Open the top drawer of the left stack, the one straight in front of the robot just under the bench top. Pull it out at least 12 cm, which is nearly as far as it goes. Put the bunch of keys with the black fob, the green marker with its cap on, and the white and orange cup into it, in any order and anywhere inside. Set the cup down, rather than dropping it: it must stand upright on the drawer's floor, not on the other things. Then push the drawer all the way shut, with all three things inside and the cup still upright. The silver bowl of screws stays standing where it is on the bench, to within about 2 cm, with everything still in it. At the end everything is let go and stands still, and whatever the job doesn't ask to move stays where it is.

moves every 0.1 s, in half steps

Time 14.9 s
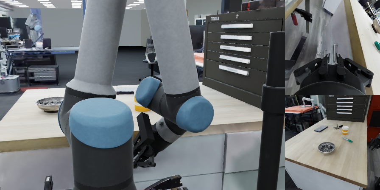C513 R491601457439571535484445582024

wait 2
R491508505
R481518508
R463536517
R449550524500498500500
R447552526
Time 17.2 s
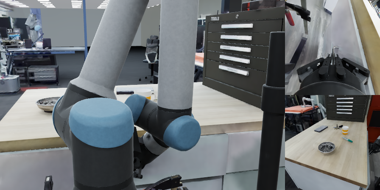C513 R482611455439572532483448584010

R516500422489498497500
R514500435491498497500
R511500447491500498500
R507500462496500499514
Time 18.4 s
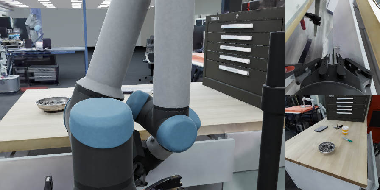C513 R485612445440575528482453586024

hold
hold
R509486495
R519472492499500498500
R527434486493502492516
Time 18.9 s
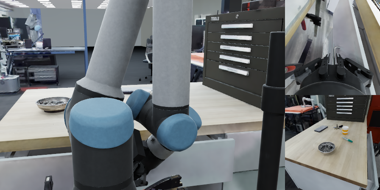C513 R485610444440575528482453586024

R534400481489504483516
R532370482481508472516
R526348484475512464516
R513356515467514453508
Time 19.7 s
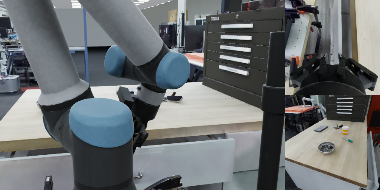C513 R490586448468594512479480596039

R492530563488506472500
R494546542493504485500
R495548525498502492500
R498536513499500496488
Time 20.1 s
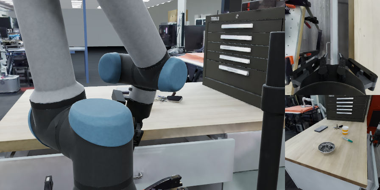C513 R489590454476597509480486597039

R496522507499500498488
R497512503499500498482
R497506503500500500482
R498504499500500500489
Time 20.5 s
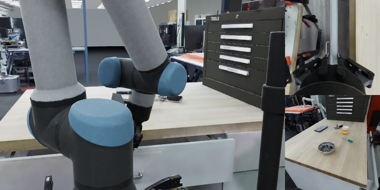C513 R489592455477597509480486597028

R498502494500500500494
R502502479498500499500
R505500467
R509500447493500498500
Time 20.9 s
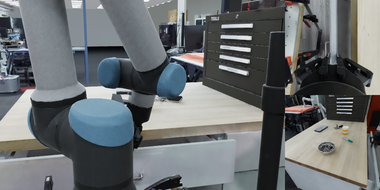C513 R489592453477597509480487597022

R513500431491500498500
R515500418489500499500
R517500411489500499500
R516500416489500499500
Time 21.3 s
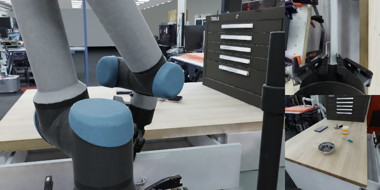C513 R491592444478597505480490597022

R514500423489500499500
R511500438491500498500
R508500450493500498500
R505498467496500499512
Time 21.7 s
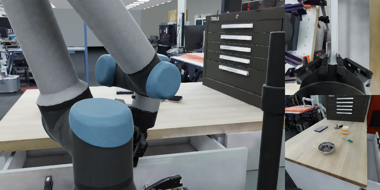C513 R493592436478598501479494598022

R502498479498500499512
R500498487498500501512
R500498494500500500512
R499500496500500500506
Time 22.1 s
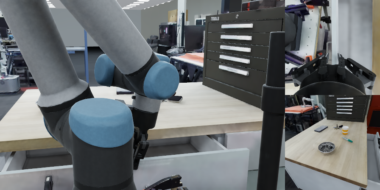C513 R493592434479598501479495598034

hold
hold
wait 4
R501484502
R501466502
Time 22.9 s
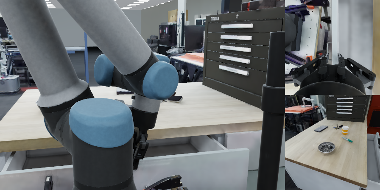C513 R493592434479598501479495598034

R496428516499494498511
R493394531499488498511
R476384574500470494511
R463384613501456489511
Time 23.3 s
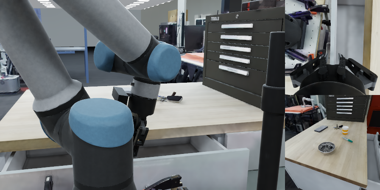C513 R492582438479598499474495597042

R450400653504440484506
R439418679505430482500
R432432698506422479500
R427442708509420481500
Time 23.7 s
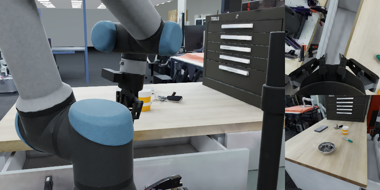C513 R486571457487599496449497586045

R425446715509418481500
R423450717511418482500
R425460715512418484500
R424470713511418486500
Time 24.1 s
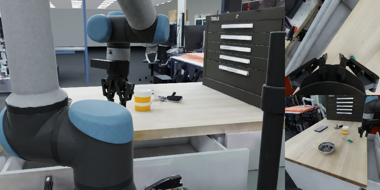C513 R479565479495600497426498567045

R430484692510426491500
R437496673507434494500
R451504636505448496500
R461508606503460497500
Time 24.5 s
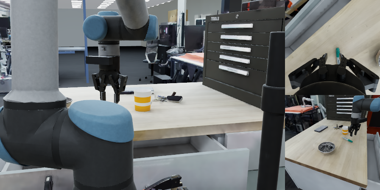C513 R470564503499600499408500540045

R475508568501474498500
R484506543502484499500
R490504524500490500500
R494502514
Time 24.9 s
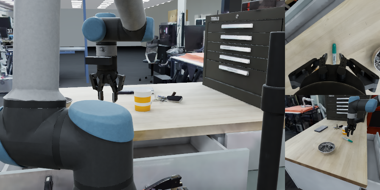C513 R468565509500600499405500532045

R495500510
R495500506
R497500505
hold
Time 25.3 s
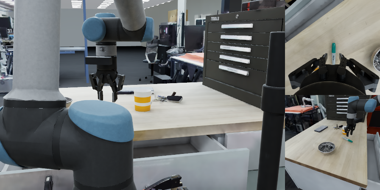C513 R468565510500600499405500531045

hold
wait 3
R499516498
R499532498
R499560498
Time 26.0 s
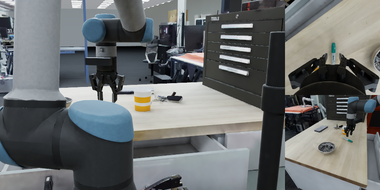C513 R468566510500600499405500530045

R499584498
R499584498
R499578498
R499556498502500499460
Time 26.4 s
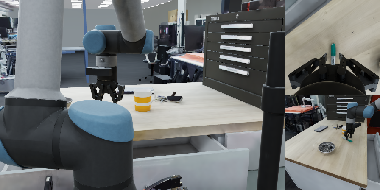C513 R468575510500600500405500531045

R499536498502500499460
R499520498502500499460
R499510498
R499506498500500500463
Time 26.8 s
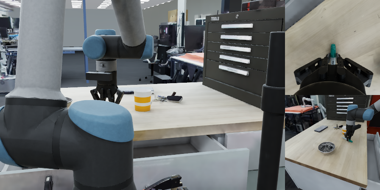C513 R468578510500600500405500530021

R499504498500500500477
R499496498498500501481
R499492498498500501481
R499466498498500501481
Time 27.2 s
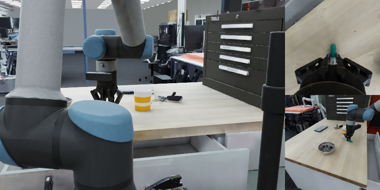C513 R468578510500600500405500530019

R499440498
R499402498
R500372500
R500362500
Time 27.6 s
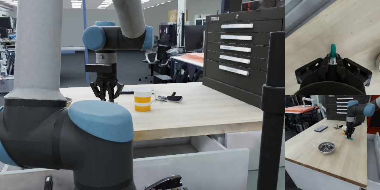C513 R468569510500600499405500530019

R500364500
R500386500
R500408500
R500436500
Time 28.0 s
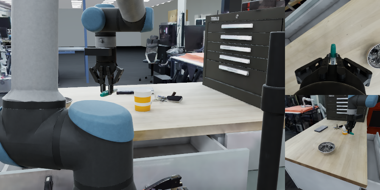C513 R468556510500600499405500530019

R501456502
R501472502
R501482502
R501486502
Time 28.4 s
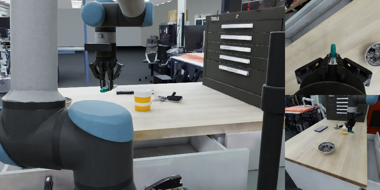C513 R468553510500600499405500530019

R500488500
R500490500
R500492500
R500496500
